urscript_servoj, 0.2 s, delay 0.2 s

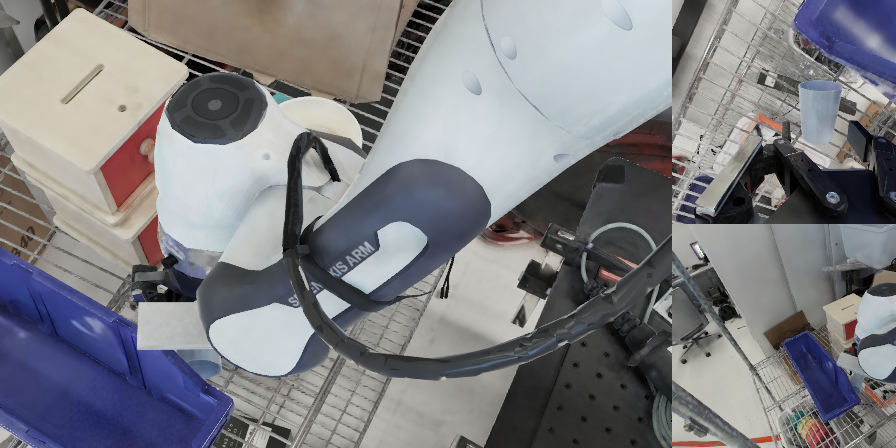R joints 10 41 3 -108 5 157 62, 643 154 66, 12 10 -99, 81 56 15, 59. Camera 356 389 864, 25 -43 -87, -87 -49 0
servoj([0.1672, 0.7227, 0.0567, -1.8901, 0.0923, 2.7418, 1.0798])
rq_move(84)

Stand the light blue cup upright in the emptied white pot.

servoj([0.1664, 0.8566, 0.0612, -1.7973, 0.0925, 2.8006, 1.0659])
rq_move(82)
